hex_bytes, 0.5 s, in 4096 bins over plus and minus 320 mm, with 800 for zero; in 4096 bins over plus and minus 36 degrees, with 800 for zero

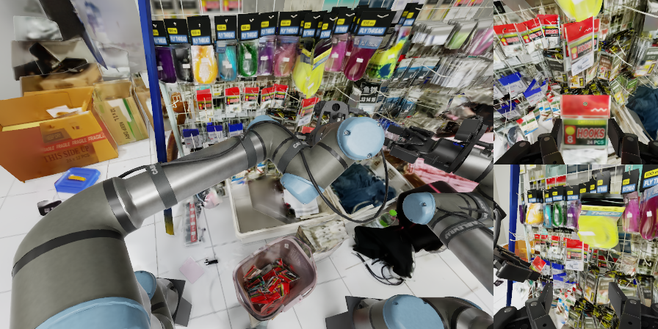R 416 377 462, -68 13 72, 73 0 68, 72. L 215 436 495, 5 66 75, 99 7 -12, 59. Camera 1274, 2 75 66, 100 -2 0

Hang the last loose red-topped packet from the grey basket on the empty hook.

8008008008008008002BD9DC8037F08B992F67B6E6
